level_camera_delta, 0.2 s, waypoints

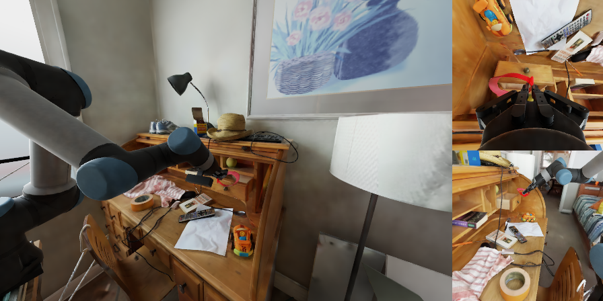R -31 233 533, 30 67 68, -92 2 38, 7. Camera 509, 0 21 98, 100 0 0

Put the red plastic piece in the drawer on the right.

R544476570507506497493
